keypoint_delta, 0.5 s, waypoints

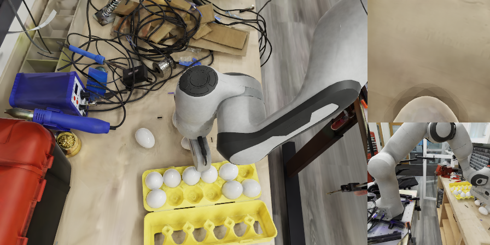R 29 683 286, 0 100 0, -24 0 97, 44. Camera 711, 1 89 45, 100 -1 0

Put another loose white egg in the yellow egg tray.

R506475501499500505500500496
